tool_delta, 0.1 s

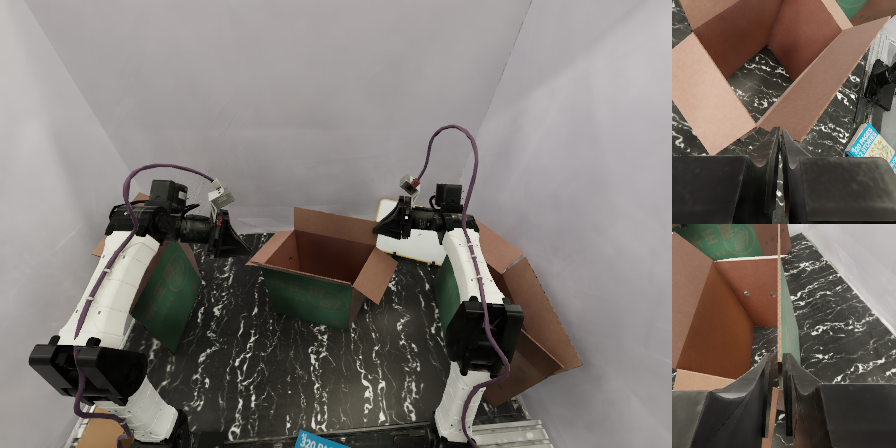R 122 546 537, -96 13 24, 27 21 94, 11. L -212 523 433, 87 42 25, 40 -32 -86, 0. Camera 867, 1 71 71, 100 -1 0

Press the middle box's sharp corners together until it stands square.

R502500499500500500501 L500499498500500500500
